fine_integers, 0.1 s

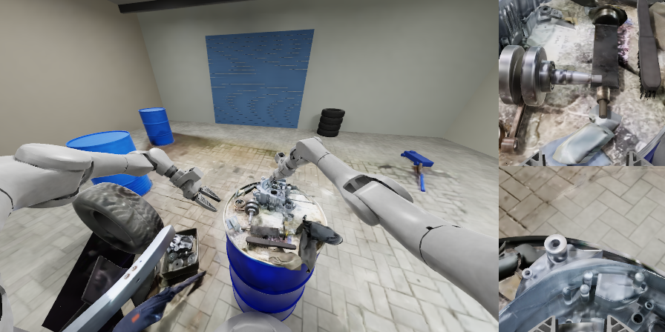R 784 -125 122, 54 21 -82, 37 -93 0, 30. L 559 187 144, -6 -69 -72, -100 9 0, 55. Base. Camera 52 23 669, 86 0 -51, 0 -100 0
78449,-12531,12234,-28409,-5498,-9026,3028,55861,18746,14411,16836,-18340,6802,5457,0,0,0

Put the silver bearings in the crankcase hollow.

78327,-12445,12081,-28393,-5521,-8989,1970,55858,18750,14412,16841,-18340,6790,5644,-3,0,1
